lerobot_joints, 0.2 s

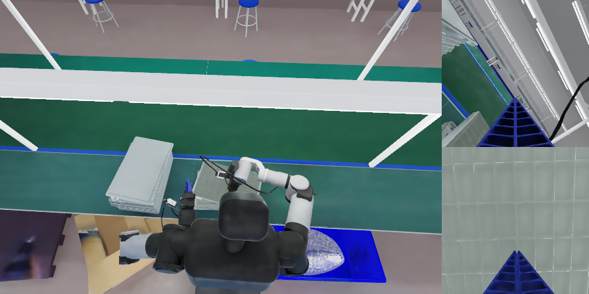R joints -80 -37 70 -92 -76 73 -93, 386 2 85, 8 25 -96, 97 -23 2, 3. L joints -4 58 -65 -132 -87 84 -77, 345 238 241, 97 14 21, -11 -50 86, 0. Camera -110 30 1330, 53 3 -85, 6 -100 0
{"right_j1.pos": -80.3, "right_j2.pos": -36.8, "right_j3.pos": 70.1, "right_j4.pos": -92.3, "right_j5.pos": -76.0, "right_j6.pos": 72.8, "right_j7.pos": -93.0, "right_grip.pos": 3, "left_j1.pos": -4.0, "left_j2.pos": 58.0, "left_j3.pos": -65.4, "left_j4.pos": -131.7, "left_j5.pos": -87.3, "left_j6.pos": 84.5, "left_j7.pos": -76.9, "left_grip.pos": 0}

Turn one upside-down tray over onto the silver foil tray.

{"right_j1.pos": -78.9, "right_j2.pos": -34.4, "right_j3.pos": 69.5, "right_j4.pos": -84.6, "right_j5.pos": -79.8, "right_j6.pos": 72.3, "right_j7.pos": -114.6, "right_grip.pos": 0, "left_j1.pos": -7.1, "left_j2.pos": 57.2, "left_j3.pos": -55.7, "left_j4.pos": -135.1, "left_j5.pos": -75.0, "left_j6.pos": 89.1, "left_j7.pos": -59.9, "left_grip.pos": 0}
